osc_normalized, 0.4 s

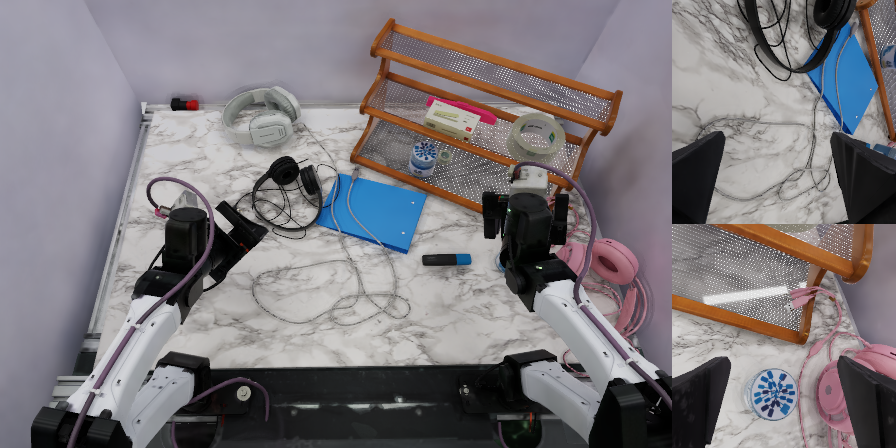R 312 -343 167, 84 -39 -38, -26 -90 34, 88. L 270 214 139, 77 -23 -60, 31 -69 66, 89. Camera -160 37 961, 50 0 -87, 0 -100 0

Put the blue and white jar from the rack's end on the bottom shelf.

[-0.094, -0.012, -0.121, 0.157, -0.238, -0.349, -1.00, 0.000, 0.000, 0.000, 0.000, 0.000, 0.000, -1.00]
